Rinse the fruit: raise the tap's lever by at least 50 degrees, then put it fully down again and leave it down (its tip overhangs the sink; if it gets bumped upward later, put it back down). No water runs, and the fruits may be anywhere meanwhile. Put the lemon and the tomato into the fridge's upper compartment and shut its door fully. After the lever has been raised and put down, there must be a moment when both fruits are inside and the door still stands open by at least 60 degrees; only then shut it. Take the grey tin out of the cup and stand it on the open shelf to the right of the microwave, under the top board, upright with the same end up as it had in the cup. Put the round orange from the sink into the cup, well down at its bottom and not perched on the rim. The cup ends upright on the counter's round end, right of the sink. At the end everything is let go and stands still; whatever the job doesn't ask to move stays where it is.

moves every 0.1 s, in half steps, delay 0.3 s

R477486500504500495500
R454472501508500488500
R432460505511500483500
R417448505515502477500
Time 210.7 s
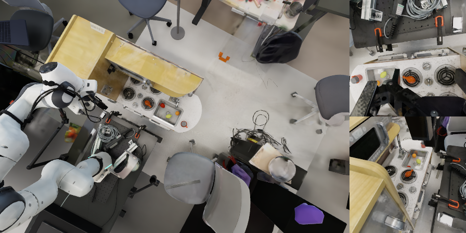C586 R387713281509595471420525555087e357604190

R414444502518502474500
R442456493513502479500
R447462497511504478490
R449464504511506476490
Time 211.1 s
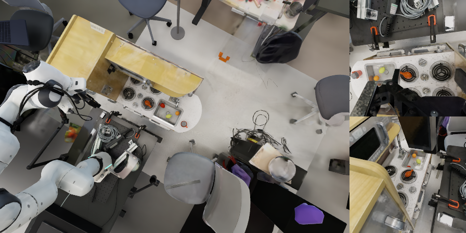C586 R375708285517596477422527557087e354604187

R442462514510506474493
R452468513509504478500
R451466525509506478483
R449468537507508477483
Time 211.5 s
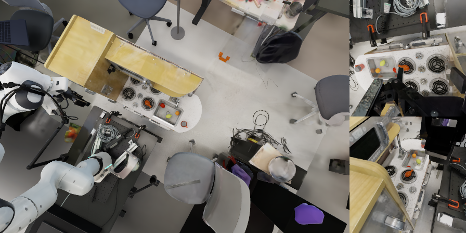C586 R365704286525595483425531559077e350604182

R442468549507508475487
R452476542506506481500
R448486549506508481485
R445492553506510479485
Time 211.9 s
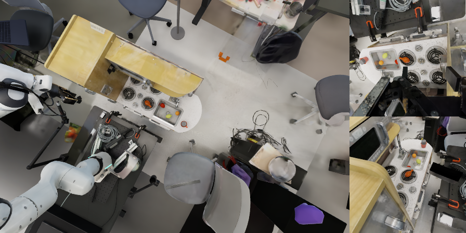C586 R357699291535593488430535562060e349604184

R434494560507510477488
R445496551505508483500
R440508547508510481491
R439516544511512478491
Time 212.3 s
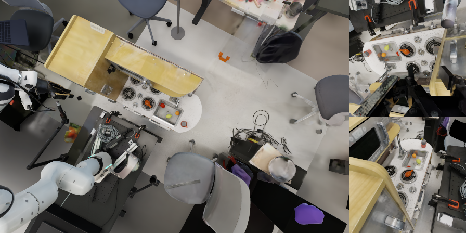C586 R348698297544589491436539566045e350605191

R426524545514512473494
R437522536510510480500
R440534528512510481500
R444546521514512479500
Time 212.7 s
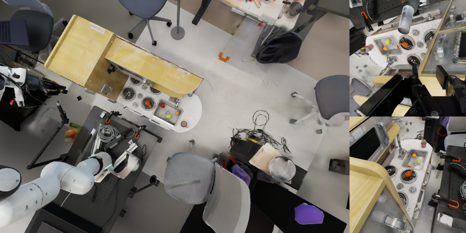C586 R339699303554584495442541571036e352606203

R441554516518512476500
R452570513523514473500
R465582513525516472500
R484572512522514475500
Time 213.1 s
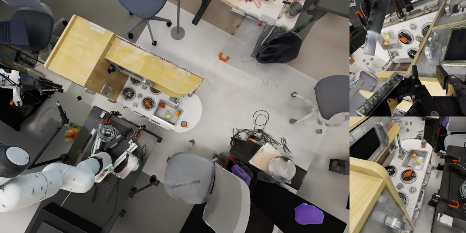C586 R330706306562579499450541576036e353611215

R510572515523514478500
R532570518528516477500
R541562516527514479500
R553560511527514479500
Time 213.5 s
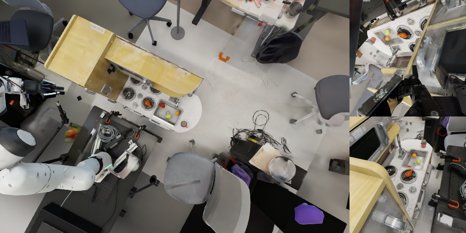C586 R325718306571571504459537583036e351616226

R554552508527510481500
R553542505524508484500
R546534505520506487500
R536526504517504491500
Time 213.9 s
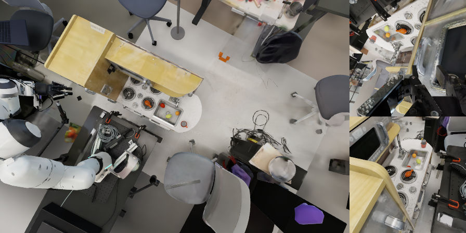C586 R332729308577563507468529590036e350621233

R529520507512502493500
R525516507510500495500
R521514508507498496500
R519512508507498498500
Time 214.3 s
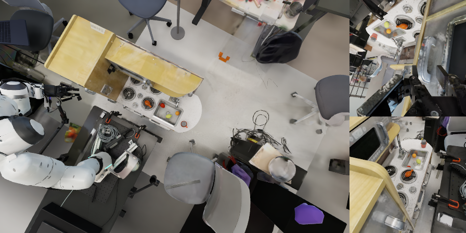C586 R338734308581559508474524593036e350623235

R519512506507498498500
R519512506507498498500
R519512506507498498500
R515510506
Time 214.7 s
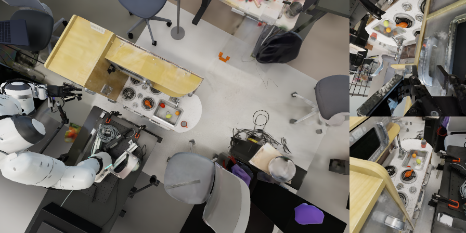C586 R341736308581557508475522594036e351623236

R511506505
R507504504
R505502506
R505502506
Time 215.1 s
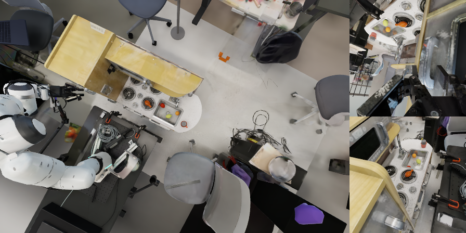C586 R343737309582557509475521594036e351623236

R505502506
R505502504
hold
hold
hold
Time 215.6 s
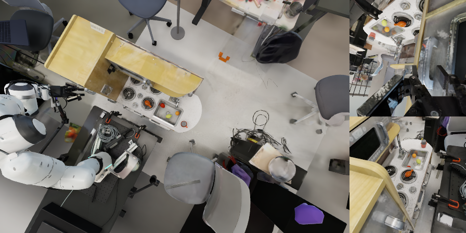C586 R343737309582557510474520595036e351623236

R498496499
R498496499
R500496500
R500496500
R502496499
R502496499
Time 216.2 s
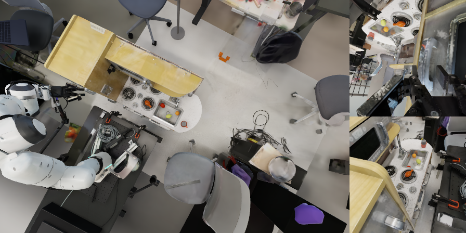C586 R343738309582556511474520594036e351623236

hold
hold
hold
hold
hold
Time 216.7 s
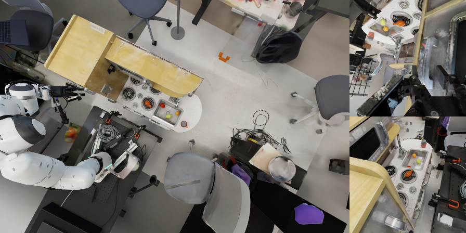C586 R343737309582556511474519595036e351623236

R512512501
R525524505
R537532509
R541538510
R529530509
R515522506
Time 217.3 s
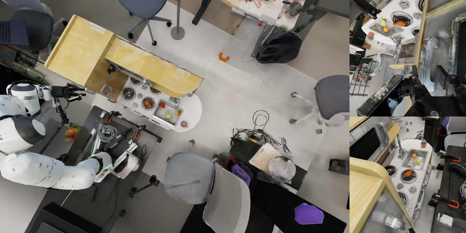C586 R346739310582556511474520594036e351623236

R505516506499500502464
R501514504499500502464
R501514504499500502467
R501512502498500499474
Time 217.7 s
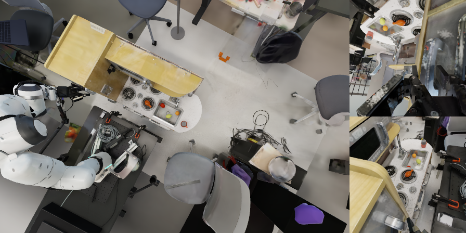C586 R350741310582556511474520594032e352623236

R501512502498500501474
R501512502498500501474
R501512502
R501512502
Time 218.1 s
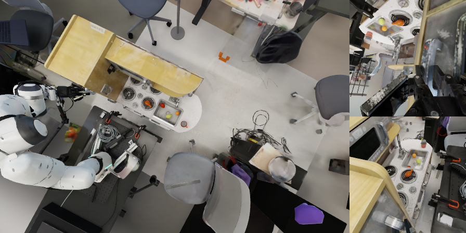C586 R349741310582556512473519594026e352623236

R501512502
R501512502
R483512480499510504490
R466512461498518508490
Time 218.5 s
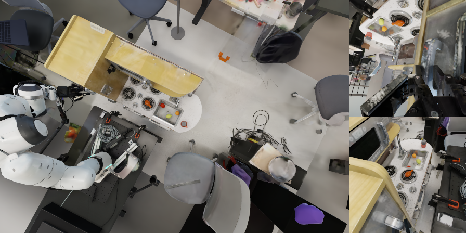C586 R349741310582556512473519594026e352623236

R443510439499526510490
R423510423496532513490
R420510424494530513490
R409510425492530512490
R400510429492528514490
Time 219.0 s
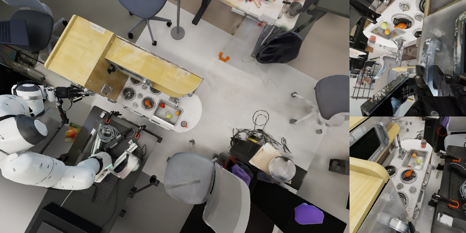C586 R346741306581558507481515597024e352623236

R402510436492526514490
R392510441492522514490
R385508445491522516490
R387508452489520516490
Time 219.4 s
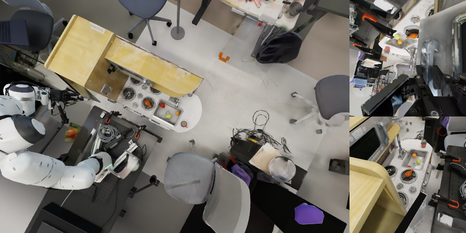C586 R337741298578562497493513599023e350623236

R380508460490518518490
R374508467490516518490e454524514
R379508473492514519490e453524511
R374508483492510521490
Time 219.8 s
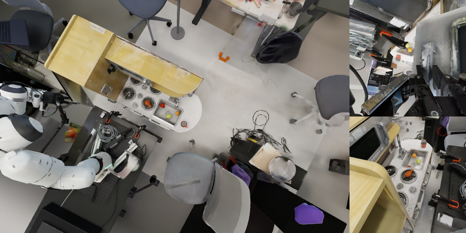C586 R325741292574566490502513599023e347625237

R373508492494510521490
R382508498494510521490
R380510510496508522490
R378510518497506524490e452532513
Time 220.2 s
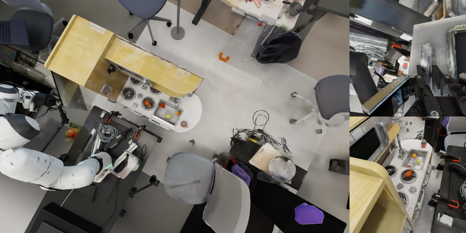C586 R312740288569571486506514599022e343626237

R384510524497504524490e451530511
R390510534499500525480
R398510541499498525480
R408510544499496525481
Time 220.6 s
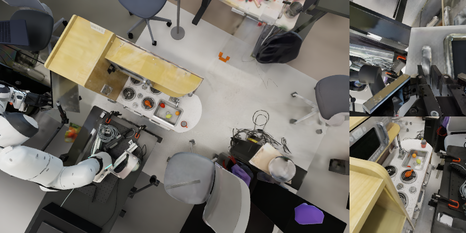C586 R298740287563576483508515599019e338629238

R420510545500496523490
R438512542499496518490
R446512542499494518490e470516502
R452512542499492516490e471514500
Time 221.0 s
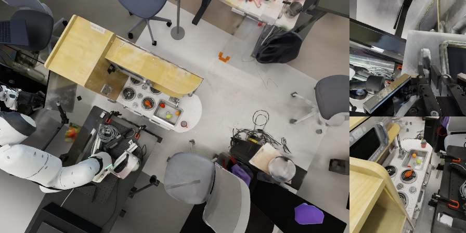C586 R287740289557581484508514599018e335631239

R456512541500492515490
R463512539500492513490
R472512538500494513483
R472512540499494512484
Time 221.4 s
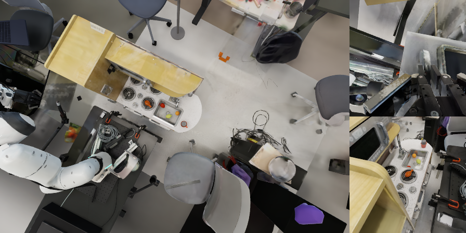C586 R281740291552584485506514599016e333632239

R469512541500494513484
R472512540499492512490
R478512537499492510490e481512501
R483514535498494508490e482510499
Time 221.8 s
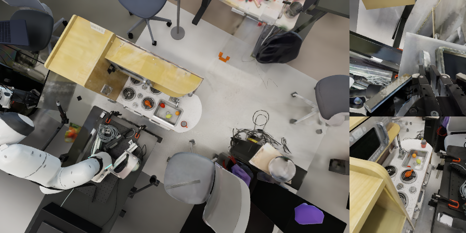C586 R279740292551585485506513599016e332632238

R487514531498494508490
R489514530500492508490
R491514531500492506490
R493514529500492506490
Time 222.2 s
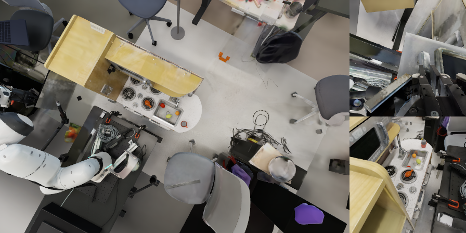C586 R277740293550586485506514599016e331633238

R493514529500494506490
R493514529500494506490
R493514529498494506490
R494514527498494506539
R494514527498494506539
R496514528498494506538
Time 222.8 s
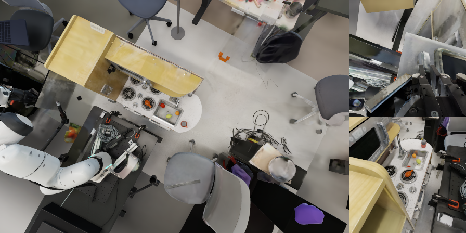C586 R277740293549586486505514599015e330633238

R494506519499494504529
R493500510499496502519
R489494503499496502510
R487492494
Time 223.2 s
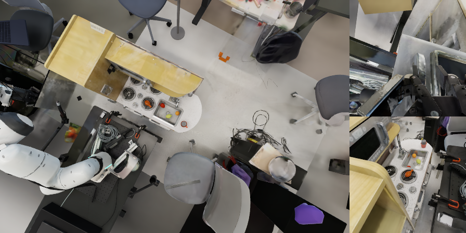C586 R278742297548587486504514599044e330633239

R488492492
R494494492
R500496494
R504496495
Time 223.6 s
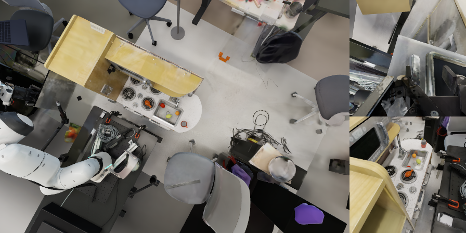C586 R276742298547587488501513599055e329634239

R506496495
R504496495
R504496495
R483478501
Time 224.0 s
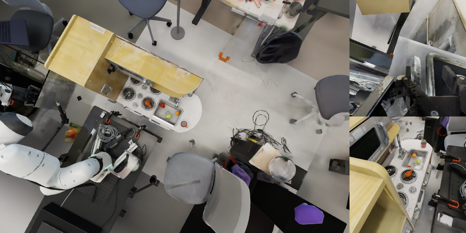C586 R276742298547587488501513599055e329634238

R464462510
R446432521
R433414528498500501500
R455394533496496507500
R481382536493492510500
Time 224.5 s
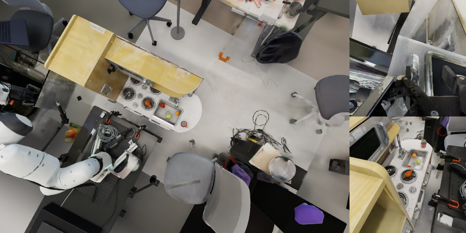C586 R273737299547587488501513599055e328634238

R523376536492490514500
R553370532493488517500
R585376523494486519500
R608384515494484519500
